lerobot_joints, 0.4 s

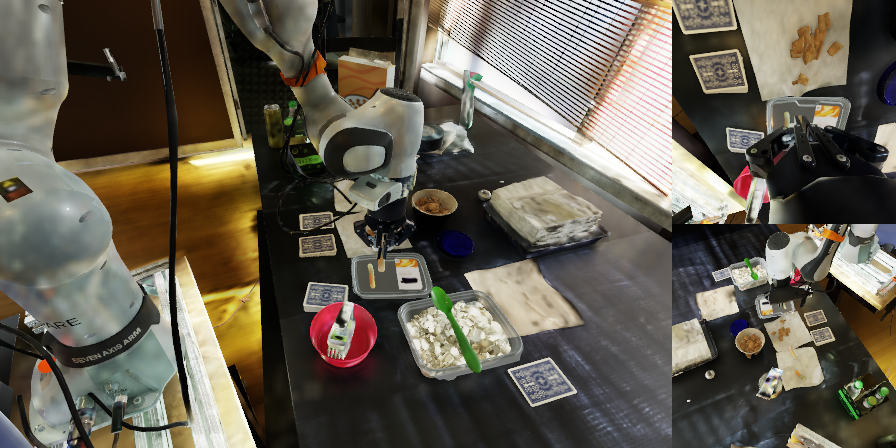R joints 24 24 -24 -135 18 153 106, 492 -27 48, -4 -1 -100, 86 -51 -3, 8. Camera 143 -413 572, 40 65 -65, 84 -54 -2
{"j1.pos": 23.6, "j2.pos": 24.3, "j3.pos": -24.0, "j4.pos": -135.2, "j5.pos": 18.2, "j6.pos": 153.2, "j7.pos": 106.1, "grip.pos": 9}

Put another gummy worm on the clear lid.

{"j1.pos": 19.0, "j2.pos": 26.5, "j3.pos": -20.2, "j4.pos": -137.2, "j5.pos": 23.5, "j6.pos": 159.6, "j7.pos": 100.1, "grip.pos": 7}
